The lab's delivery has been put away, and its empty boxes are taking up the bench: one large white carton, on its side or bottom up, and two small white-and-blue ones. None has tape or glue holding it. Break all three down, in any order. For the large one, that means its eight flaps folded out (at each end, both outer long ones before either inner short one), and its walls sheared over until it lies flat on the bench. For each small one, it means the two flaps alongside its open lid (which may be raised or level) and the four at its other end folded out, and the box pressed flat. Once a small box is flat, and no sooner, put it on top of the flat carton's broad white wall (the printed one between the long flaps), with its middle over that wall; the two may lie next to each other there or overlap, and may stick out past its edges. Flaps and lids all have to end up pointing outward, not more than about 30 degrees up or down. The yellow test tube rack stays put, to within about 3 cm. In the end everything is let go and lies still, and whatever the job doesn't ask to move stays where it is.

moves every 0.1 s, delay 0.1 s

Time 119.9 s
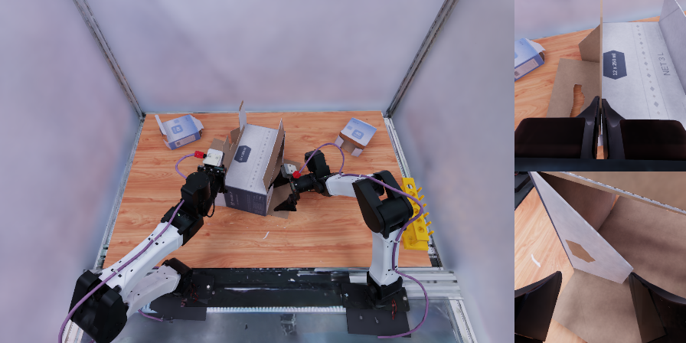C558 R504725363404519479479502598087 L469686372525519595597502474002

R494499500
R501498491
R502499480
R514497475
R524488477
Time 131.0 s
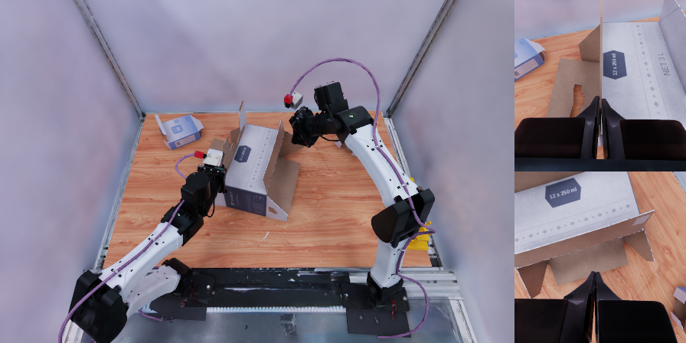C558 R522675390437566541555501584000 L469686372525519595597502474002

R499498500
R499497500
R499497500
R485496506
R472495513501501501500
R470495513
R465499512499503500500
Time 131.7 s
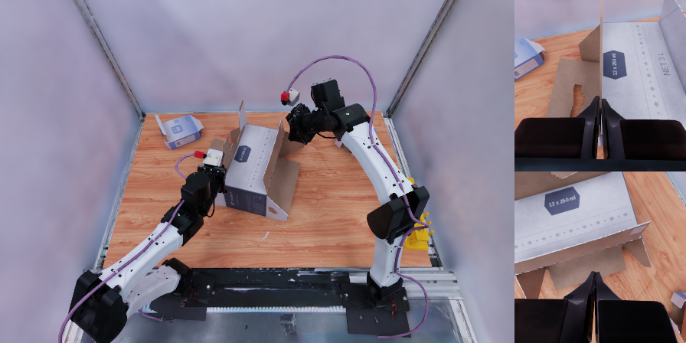C558 R518673393436564542554500584000 L469686372525519595597502474002

R466500510497505499500
R474497510498505499500
R477512506498504499500
R483531500495504498500
R489530499496504498500
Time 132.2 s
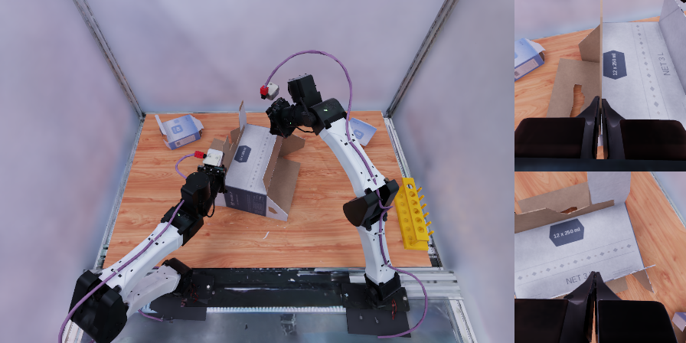C558 R505675398436564542555499584000 L469686372525519595597502474002

R506518497500503500500
R522503494504503502500
R528494493505503503500
R534479493508502505500
R538470497511501506500
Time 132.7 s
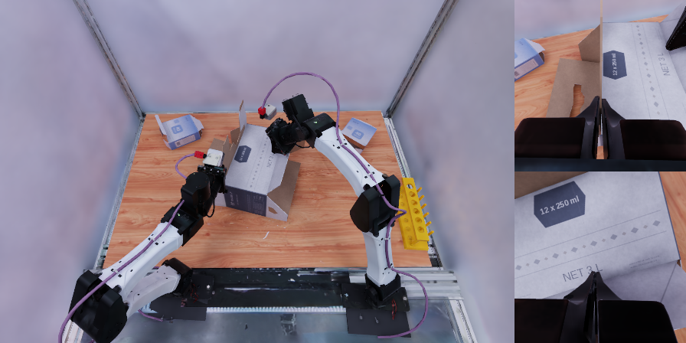C558 R508692394441572536557505582000 L469686372525519595597501474002

R532474495509500505500
R531487493507499504500
R528499492507498504500
R521504491505498503500
R517510492505498503500
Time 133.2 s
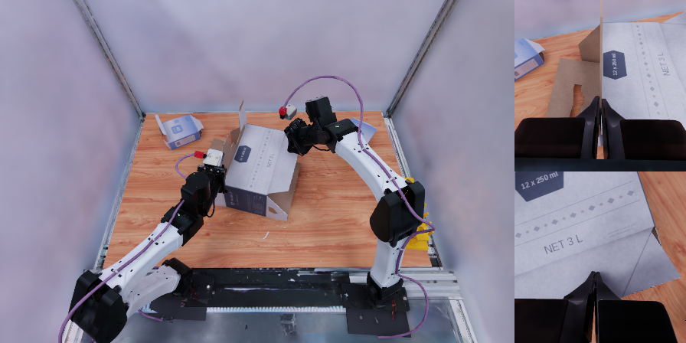C558 R521692392440569541559503581000 L469686372525519595597501474002

R512510497506498503500
R507505497506498503500
R505496499506498503500
R491470508507502503500
R480453514507505503500
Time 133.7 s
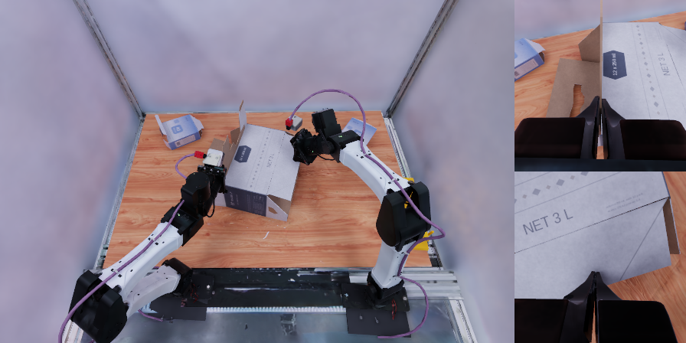C558 R526701391440569540558504581000 L469686372525519595597501474002

R469455519505508502500
R459468521503510501500
R465497514496510499500
R469516512492512496500
R474515513492513496500
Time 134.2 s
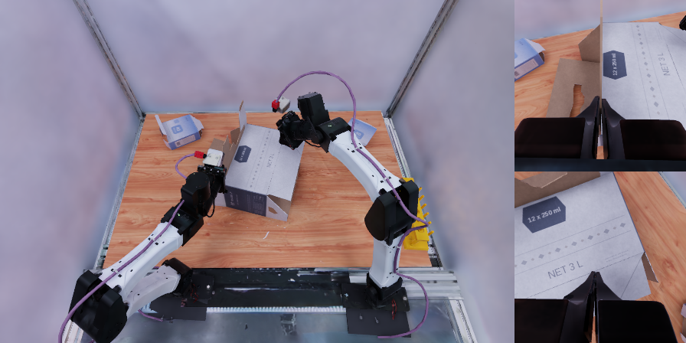C558 R512687399439563549562498578000 L469686372525519595597501474002

R476504514495513497500
R482497509497511498500
R487500505498508499500
R493507503498507499500
R494511503498506499500
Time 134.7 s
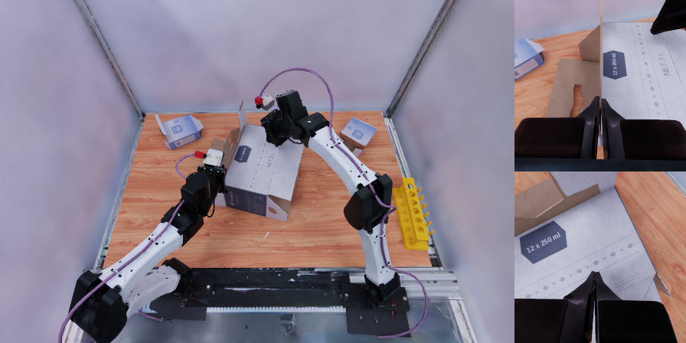C558 R502689403445566551569500573000 L469686372525519595597501474002

R493511504498505499500
R491508504499504499500
R491504504500503500500
R492502503501503500500
R493501502501503500500
